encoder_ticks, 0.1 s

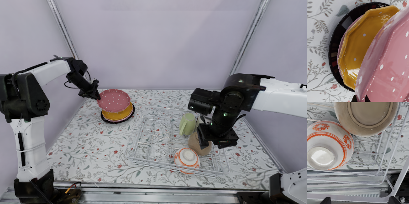R joints 56 88 80 -85 -1 55, 137 -191 176, -3 -4 -100, 2 -100 4, 63. L joints 2 126 118 -74 21 -4, 459 355 146, 15 -36 -92, 4 -93 36, 6. Camera -93 8 579, 77 2 -64, 2 -100 -1
2688,3047,2960,1081,2041,2674,63,2067,3479,3395,1203,2290,2006,6

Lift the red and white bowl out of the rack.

2729,3120,3018,1117,2040,2731,62,2083,3507,3372,1203,2390,1961,0
